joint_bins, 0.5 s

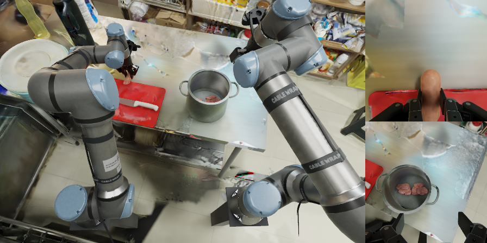R joints -66 -72 -100 -80 87 11, 456 -292 401, 30 7 -95, 21 -98 0, 88. L joints -87 -125 -86 -59 90 18, 684 228 44, 0 0 -100, -26 -96 0, 30. Camera -116 -42 1022, 46 -2 -89, -2 -100 1

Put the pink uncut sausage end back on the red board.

128 128 128 128 128 128 254 129 140 108 136 128 127 57
